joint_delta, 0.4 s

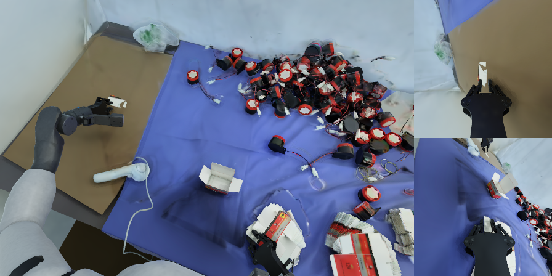R joints -51 22 1 -124 -36 -23 27, 240 -92 23, 60 70 -39, 73 -28 63, 22. L joints -6 50 -8 -67 43 -19 -38, 523 584 33, 77 5 -64, -64 -4 -77, 19. Camera 115 14 807, 45 16 -88, 34 -94 0

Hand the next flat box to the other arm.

R502500500500498504500478 L500500500500499500499501
